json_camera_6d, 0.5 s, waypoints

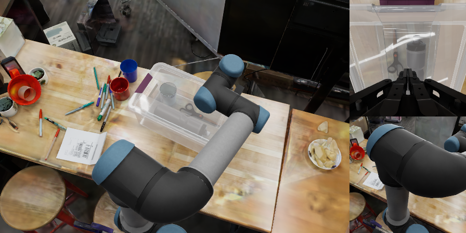R 132 -43 1230, -16 40 90, -47 77 -42, 1. Camera 1270, 0 -48 -88
{"arm": {"position": [0.132, -0.043, 1.230], "rotation": [0.868, 0.492, -0.065, -0.470, 0.774, -0.424], "gripper": 0.001}}

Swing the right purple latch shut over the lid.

{"arm": {"position": [0.267, 0.026, 1.205], "rotation": [0.848, 0.530, 0.028, -0.471, 0.774, -0.423], "gripper": 0.000}}
